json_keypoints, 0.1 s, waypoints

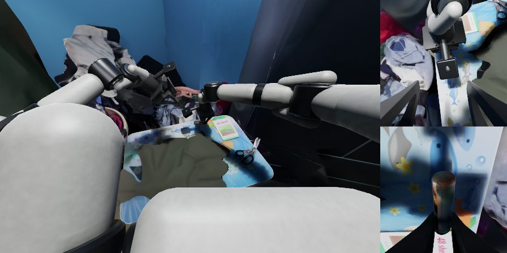R 562 -19 41, 2 -5 -100, 96 26 1, 18. L 520 118 225, 23 -70 -67, -97 -14 -19, 55. Base. Camera 63 59 539, 68 -1 -73, 0 -100 1
{"right": {"points": [559.6, -13.9, 160.9, 544.1, -24.4, 40.8, 580.8, -14.3, 41.2]}, "left": {"points": [492.4, 202.2, 305.4, 483.9, 112.8, 217.4, 556.8, 123.2, 231.7]}, "base": [0.0, 0.0, 0.000]}

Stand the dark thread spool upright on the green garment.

{"right": {"points": [555.3, -34.0, 197.7, 546.3, -19.5, 78.2, 572.1, -17.1, 79.4]}, "left": {"points": [492.4, 202.3, 305.2, 483.8, 112.8, 217.2, 556.9, 123.3, 231.6]}, "base": [-0.9, -0.2, 0.000]}
